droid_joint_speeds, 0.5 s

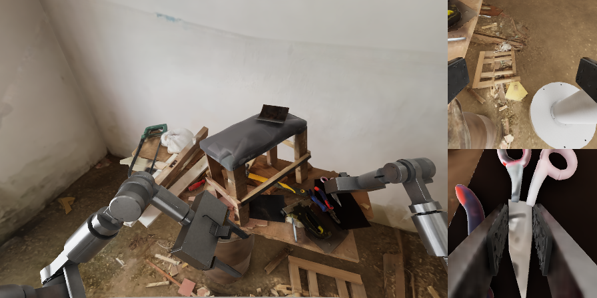R joints 135 -59 -107 -81 35 88 6, 618 -449 43, 51 4 -86, 7 -100 -1, 20. L joints -113 -94 147 -118 -47 89 25, 315 -41 156, -19 -72 -67, -97 26 -1, 94. Torso joints 387. Base. Head 0 40. Camera 57 2 732, 77 0 -64, 0 -100 0

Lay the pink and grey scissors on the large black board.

[-0.01, -0.01, -0.01, 0.02, -0.01, -0.03, 0.00, 1.00, 0.00, 0.00, 0.00, 0.00, 0.00, 0.00, 0.00, 0.00, 0.000, 0.000, 0.000, 0.000, 0.00, 0.00]
